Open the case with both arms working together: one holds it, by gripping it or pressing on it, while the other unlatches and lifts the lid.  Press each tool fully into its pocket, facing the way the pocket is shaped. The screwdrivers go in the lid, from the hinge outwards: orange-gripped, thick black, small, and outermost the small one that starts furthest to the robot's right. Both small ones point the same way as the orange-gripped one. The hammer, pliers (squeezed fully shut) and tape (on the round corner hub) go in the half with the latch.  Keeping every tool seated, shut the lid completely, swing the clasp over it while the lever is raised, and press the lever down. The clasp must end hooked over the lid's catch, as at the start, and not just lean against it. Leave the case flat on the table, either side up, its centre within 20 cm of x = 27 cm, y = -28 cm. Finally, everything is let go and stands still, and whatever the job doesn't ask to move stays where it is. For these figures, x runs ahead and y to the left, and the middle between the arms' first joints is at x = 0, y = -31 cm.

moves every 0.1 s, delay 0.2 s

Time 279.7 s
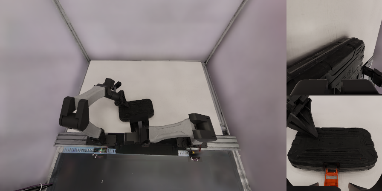C562 R494696305482557580598505519061 L473694330572569497569428505002

R508530504504502497500 L490532494500502509500
R510528504504502496500 L488535492499502511500
R509523503503502497500 L486540490499502513505
R506515503503502499500 L486540490499502513505
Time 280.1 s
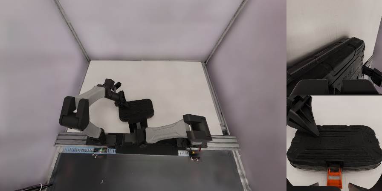C562 R493700305483556581598504518061 L473695330573568497568427505001

R505512503503502500500 L486539490499502513505
R505511503503501499500 L486539490499502512506
R506512503503501499500 L486539490499502513506
R505511502503501499500 L486539490499502513506
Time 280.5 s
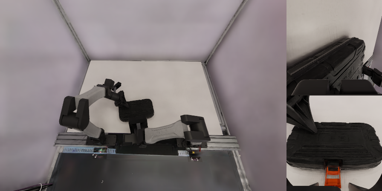C562 R493702305484556581598503518061 L473695330573568497568427505000

R504508502 L486539490499502513506
R501503501 L486539490499502513506
R499499500 L486539490499502513506
R499498499 L486539490499502513506
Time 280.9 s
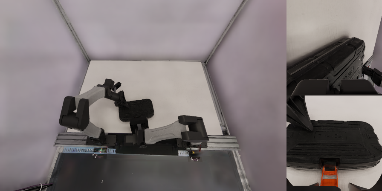C562 R495705306486554583599501516061 L473695330573568497568427505000

L486539490499502513506
L486539490499502513506
L486539490499502513506
R495499501 L486539490499502513506
R492499502 L486539490499502513506
R489499504499500501500 L486539490499502513506
R487498504 L486539490499502513506
R488499504 L486539490499502513506
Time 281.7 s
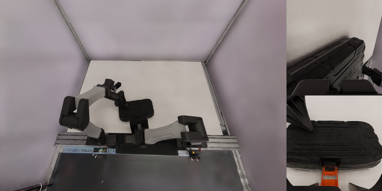C562 R495705306485553583599501516061 L473695330573568497568427505000

R490501504 L486539490499502513506
R493504504499499500500 L486539490499502513506
R496505503 L486539490499502513506
R497504503 L486539490499502513506
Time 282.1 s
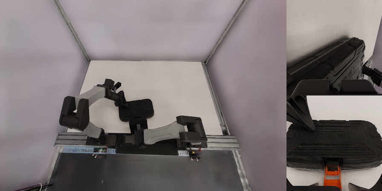C562 R493706306484553583599503517061 L473695330573568497568427505000

R499504503 L486539490499502513506
R500504503 L486539490499502513506
R501504503499500497500 L486539490499502513506
R501504503499500497500 L486539490499502513506
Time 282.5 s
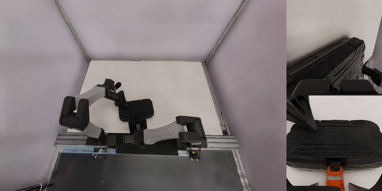C562 R492706306483553583598504517061 L473695330573568497568427505000

R501503503499500497500 L486539490499502513506
R501502503 L486539490499502513506
R500500502 L486539490499502513506
L486539490499502513506
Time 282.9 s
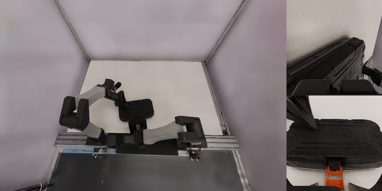C562 R492707306484553583598502517061 L473695330573568497568427505000

L486539490499502513506
R498500499 L486539490499502513506
R498499499 L486539490499502513506
R498499499 L486539490499502513506
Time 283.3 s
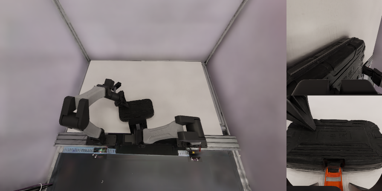C562 R493707307485553583599501517061 L473695330573568497568427505000

L486539490499502513506
L486539490499502513506
L486539490499502513506
L486539490499502513506
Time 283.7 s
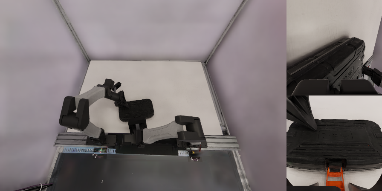C562 R492707307484554583598502517061 L473695330573568497568427505000

R502500501500500500489 L486539490499502513506
R502501502500500500489 L486539490499502513506
R502501502500500500472 L486539490499502513506
R502501501500500500481 L486539490499502513506
R501501500500500500486 L486539490499502513506
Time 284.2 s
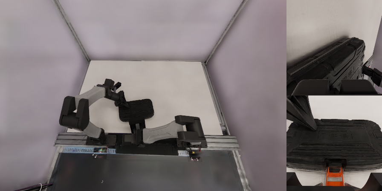C562 R492707307485554583599502517043 L473695330573568497568427505000

R500500500500500501493 L486539490499502513506
R500500500500500501493 L486539490499502513506
R500500500500500501493 L486539490499502513506
L486539490499502513506
L486539490499502513506
L486539490499502513506
L486539490499502513506
L486539490499502513506
L486539490499502513506
L486539490499502513506
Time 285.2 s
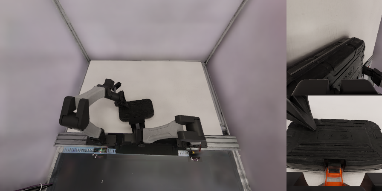C562 R492707307485554583598501517034 L473695330573568497568427505000

L486539490499502513506
L486539490499502513506
L486539490499502513506
R505500490491499497507 L486539490499502513506
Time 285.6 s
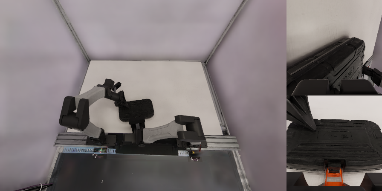C562 R492707308485554583598502517034 L473695330573568497568427505000

R509500481482499493500 L486539490499502513506
R509495481477499492500 L486539490499502513506
R509491481475498491500 L486539490499502513506
R508489484475497491500 L486539490499502513506
R507488485475497492500 L486539490499502513506
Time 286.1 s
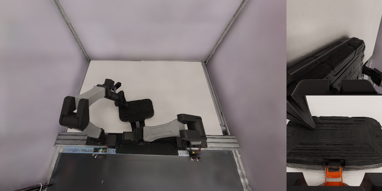C562 R492707306486562577599502516034 L473695330573568497568427505000

R506487488476497492500 L486539490499502513506
R505486489476496493500 L486539490499502513506
R505486491477496493500 L486539490499502513506
R505487493477496493500 L486539490499502513506
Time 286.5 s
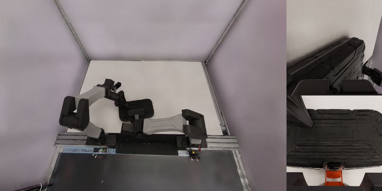C562 R493705305489578562599503515035 L473695330573568497568427505000

R505488494477496493500 L486539490499502513506
R505490495478497493500 L486539490499502513506
R505493496478496492500 L486539490499502513506
R505492498479496492500 L486539490499502513506
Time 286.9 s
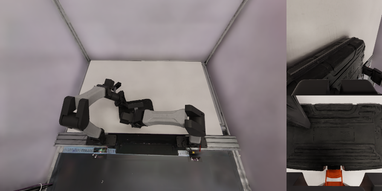C562 R493703305490590543599504515035 L473695330573568497568427505000

R501492505482498494500 L486539490499502513506
R497493513486499495500 L486539490499502513506
R498494511492499496500 L486539490499502513506
R498494510498499497500 L486539490499502513506
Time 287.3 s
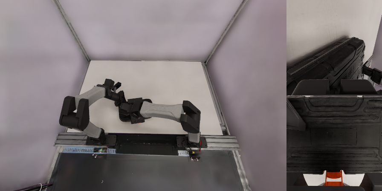C562 R493702306493597523599503514035 L473695330573568497568427505000

R498495509 L486539490499502513506
R498495509503499499500 L486539490499502513506
R493495517507502501521 L486539490499502513506
R488495524511505502521 L486539490499502513506
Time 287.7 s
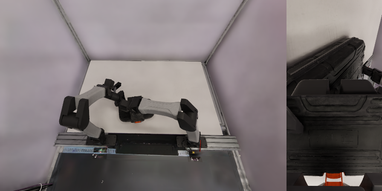C562 R493702306495598517599503514035 L473695330573568497568427505000

R492498512517505503513 L486539490499502513506
R498504495521505502500 L486539490499502513506
R508510475519501500500 L486539490499502513506
R512510460517497499500 L486539490499502513506
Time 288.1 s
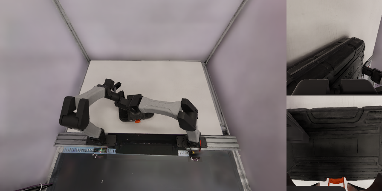C562 R491701310493597525599504511055 L473695330573568497568427505000

R506502473512498501500 L486539490499502513506
R499495492510501504500 L486539490499502513506
R495491506507503505500 L486539490499502513506
R498492509506504504500 L486539490499502513506
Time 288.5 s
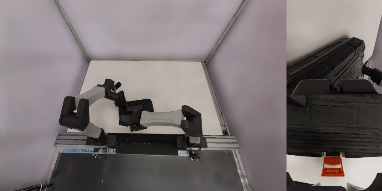C562 R495705297495594534598498518054 L473695330573568497568427505000

R500494507505503503500 L486539490499502513506
R500494506505503502500 L486539490499502513506
R501495505504502502500 L486539490499502513506
R501497503 L486539490499502513506
